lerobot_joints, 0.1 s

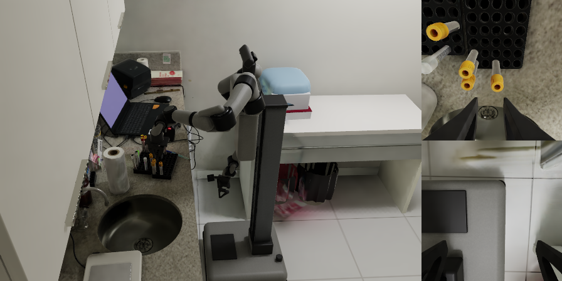R joints 42 9 4 -69 -6 9 -3, 134 -187 -426, 30 0 -95, 0 -100 0, 89. L joints -71 59 -73 -116 -3 36 -71, 458 172 129, 1 0 -100, -98 20 -1, 25. Torso joints 704. Base. Camera 319 1657 1224, -6 -82 -56, -100 7 0
{"right_j1.pos": 41.5, "right_j2.pos": 8.9, "right_j3.pos": 3.8, "right_j4.pos": -69.3, "right_j5.pos": -6.4, "right_j6.pos": 9.2, "right_j7.pos": -2.8, "right_grip.pos": 99, "left_j1.pos": -71.1, "left_j2.pos": 58.7, "left_j3.pos": -72.8, "left_j4.pos": -116.1, "left_j5.pos": -3.0, "left_j6.pos": 36.2, "left_j7.pos": -71.2, "left_grip.pos": 28, "t1.pos": 704.5, "forward.pos": 0.0, "left.pos": 0.0, "turn_left.pos": 0.0}

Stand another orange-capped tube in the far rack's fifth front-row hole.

{"right_j1.pos": 41.5, "right_j2.pos": 8.9, "right_j3.pos": 3.8, "right_j4.pos": -69.3, "right_j5.pos": -6.4, "right_j6.pos": 9.2, "right_j7.pos": -2.8, "right_grip.pos": 99, "left_j1.pos": -70.3, "left_j2.pos": 59.1, "left_j3.pos": -73.3, "left_j4.pos": -116.5, "left_j5.pos": -3.0, "left_j6.pos": 36.2, "left_j7.pos": -70.2, "left_grip.pos": 29, "t1.pos": 704.5, "forward.pos": 0.0, "left.pos": 0.0, "turn_left.pos": 0.0}
